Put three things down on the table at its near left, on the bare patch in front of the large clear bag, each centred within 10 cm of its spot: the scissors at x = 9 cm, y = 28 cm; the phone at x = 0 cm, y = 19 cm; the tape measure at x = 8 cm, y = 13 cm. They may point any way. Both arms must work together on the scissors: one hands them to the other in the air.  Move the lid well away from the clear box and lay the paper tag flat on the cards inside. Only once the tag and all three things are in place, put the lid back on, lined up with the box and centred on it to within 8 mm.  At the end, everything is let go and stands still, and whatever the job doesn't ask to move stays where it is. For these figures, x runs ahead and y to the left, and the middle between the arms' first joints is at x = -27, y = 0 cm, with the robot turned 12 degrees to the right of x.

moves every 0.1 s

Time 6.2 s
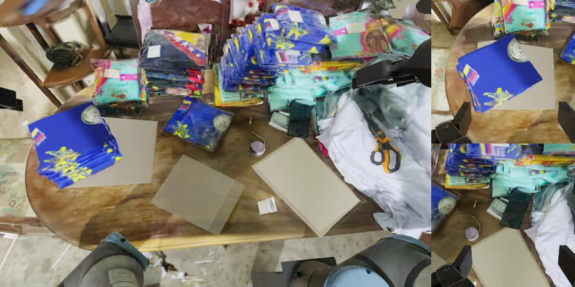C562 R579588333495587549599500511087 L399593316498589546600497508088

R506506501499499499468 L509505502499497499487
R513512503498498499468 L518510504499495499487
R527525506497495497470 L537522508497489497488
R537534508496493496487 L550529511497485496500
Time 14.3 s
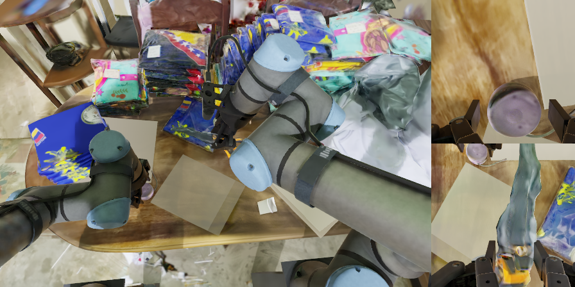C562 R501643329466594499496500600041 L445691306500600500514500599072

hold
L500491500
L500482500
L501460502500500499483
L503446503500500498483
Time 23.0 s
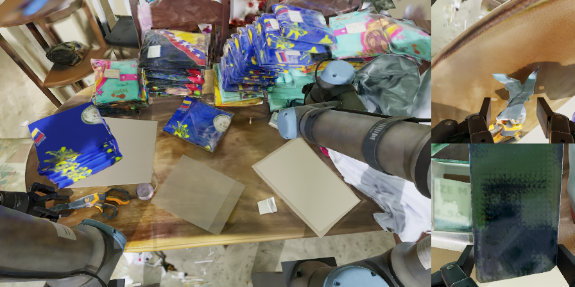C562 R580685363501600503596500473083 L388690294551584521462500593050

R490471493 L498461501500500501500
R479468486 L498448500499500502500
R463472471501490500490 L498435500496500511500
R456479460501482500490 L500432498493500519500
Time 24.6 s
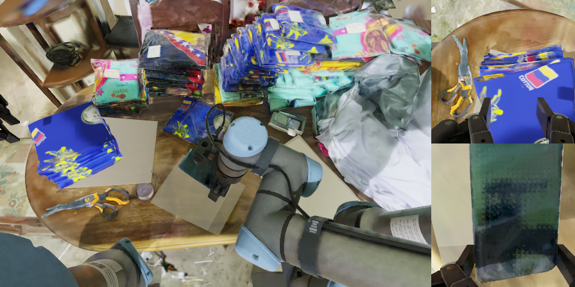C562 R505672305492600505550500587083 L377629324501600500462500593050

R431504464500466500490
R432505464500467500490
R432505464500467500490
R433505463500467500490
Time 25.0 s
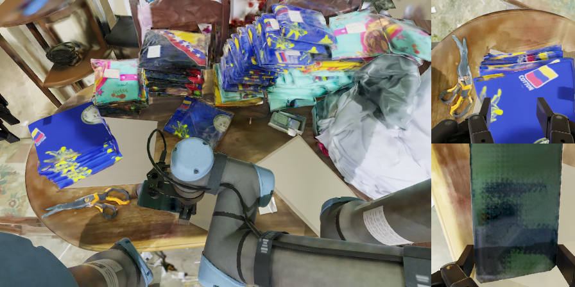C562 R480674292491600501509500600083 L377629324501600500462500593050

R438508467500470501490
R442512470500473500490
R457523479500482500490
R468531485500490500490
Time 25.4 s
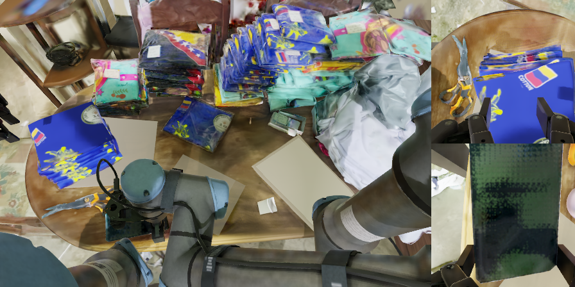C562 R461680282491600498479500598083 L377629324500600500462500593050

R481537492
R484536494
R490527497
R495519499
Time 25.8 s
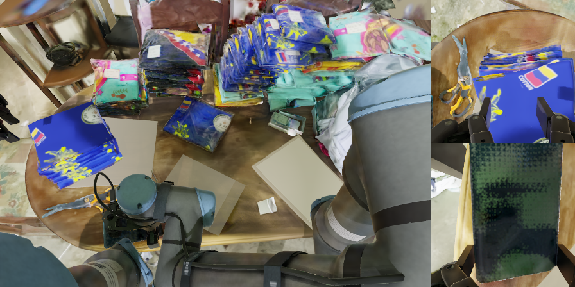C562 R456692280491600498478500597083 L377629324500600500462500593050

R499513500
R500512500
R500508500
R500503500
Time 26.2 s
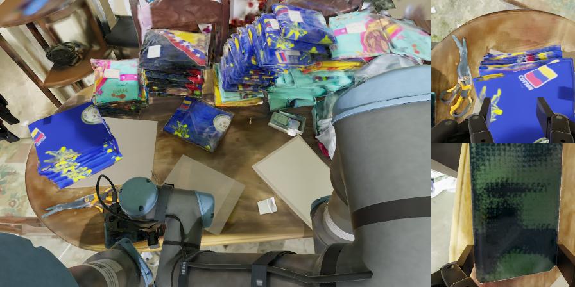C562 R456695280491600498478500597083 L377629324500600500462500593050

R500501500500500500514
hold
hold
hold
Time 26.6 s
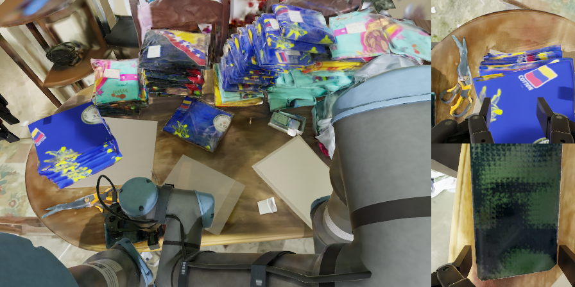C562 R456695280491600498478500597087 L377629324500600500462500593050

hold
hold
R500490500
R500480500
R508468504500501501500
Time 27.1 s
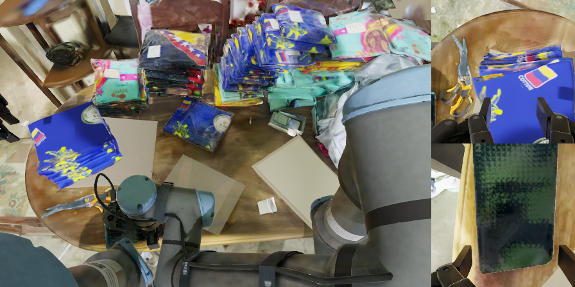C562 R456691280491600498478500597087 L377629324500600500462500593050

R517464509500503501500
R535458519499507502500
R547455525499510503500
R558458533499511504500 L511502500500496501522
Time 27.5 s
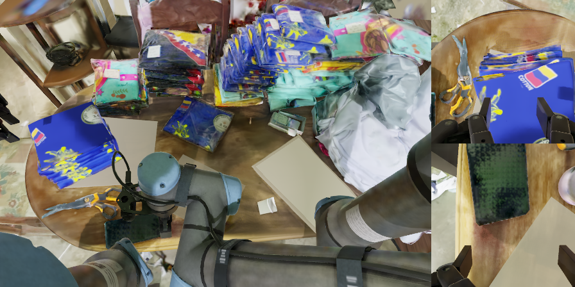C562 R469676287488599498486500599087 L377629324500600500462500592050

R561465537500511504500 L521503500500493501522
R563479543500511503500 L544506500500486501521
R563487545500512502500 L559508500500482500509
R564494548500512502500 L574511501500477500500
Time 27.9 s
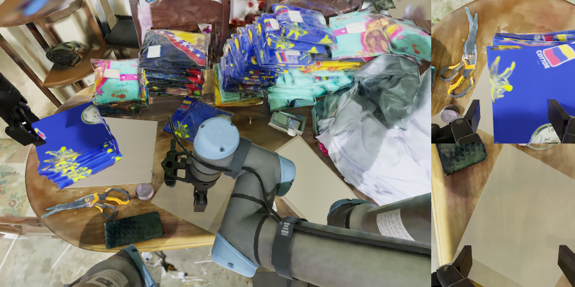C562 R492668303484599500501500600087 L394632325500600500446500584072

R564495548501512502500 L577511501500476500500
R564496549501511503500 L580512500500475500500
R563496548501511503500 L581512499501475500500
R564496548500511503500 L580514494501475500500
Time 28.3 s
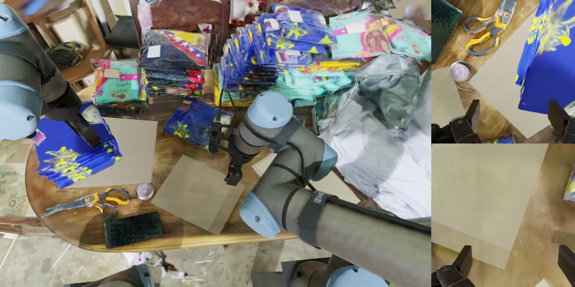C562 R515667321481598504516499599087 L423636325499600500422500562072

R564496548500512502500 L579515490500476500500
R563495549501512502500 L575517483500478500500
R563496549501511502500 L572518480500480500500
R563496549501511503500 L568520474500481500500
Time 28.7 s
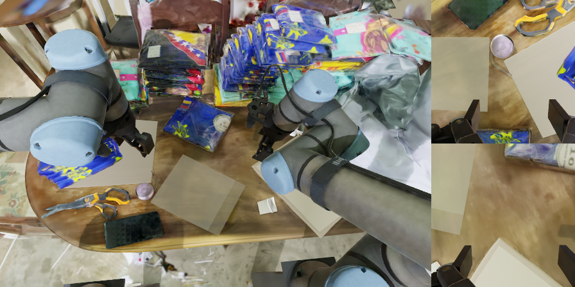C562 R539666339480598507530499595087 L451642319499600500408500538072

R564496549500511503500 L567521471500482500500
R563497549500511502500 L565522467500482500500
R563498548500511502500 L565522466500483500500
R553506543500509502500 L564522466500483499500
